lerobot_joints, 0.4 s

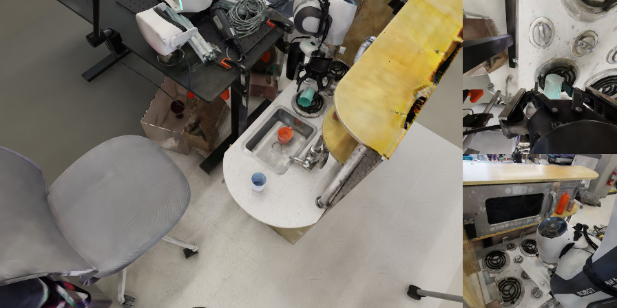R joints 29 53 -18 -118 -17 167 110, 536 56 44, 6 -28 -96, 97 26 -1, 68. Camera 802 -668 934, -30 34 -89, 74 67 0
{"j1.pos": 28.8, "j2.pos": 53.0, "j3.pos": -17.8, "j4.pos": -118.1, "j5.pos": -17.1, "j6.pos": 166.6, "j7.pos": 109.7, "grip.pos": 77}

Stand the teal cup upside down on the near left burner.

{"j1.pos": 28.5, "j2.pos": 53.4, "j3.pos": -17.7, "j4.pos": -117.9, "j5.pos": -17.2, "j6.pos": 168.1, "j7.pos": 109.0, "grip.pos": 77}
